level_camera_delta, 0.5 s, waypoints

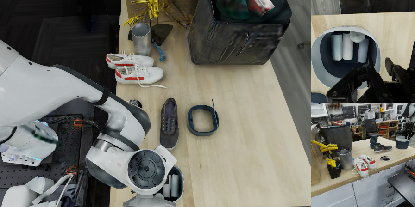R -39 727 72, -5 100 2, -100 -5 0, 31. Camera 845, -1 89 46, 100 1 0

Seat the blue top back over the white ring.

R500473500499500501499
